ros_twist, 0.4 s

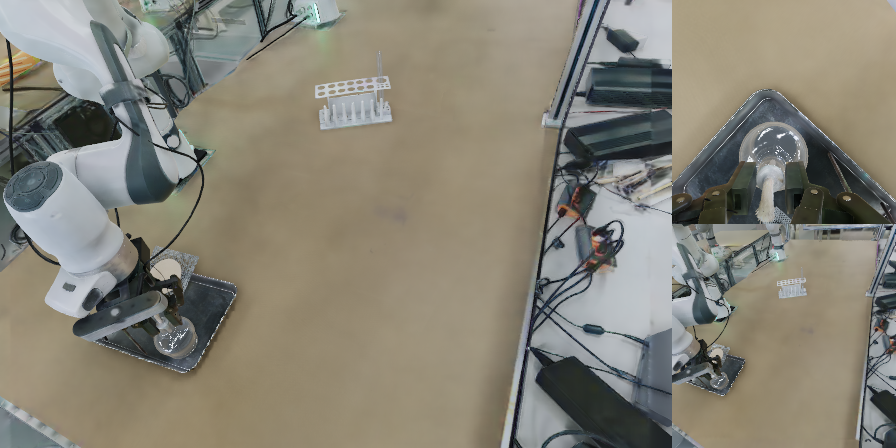R 383 -435 89, 0 0 -100, -66 -75 0, 24. Camera 883 -588 737, -34 56 -75, 91 41 -11

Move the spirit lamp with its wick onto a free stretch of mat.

twist: {linear: {x: -0.001, y: -0.001, z: 0.000}, angular: {x: 0.01, y: 0.00, z: 0.01}}
gripper: {position: 0.000}
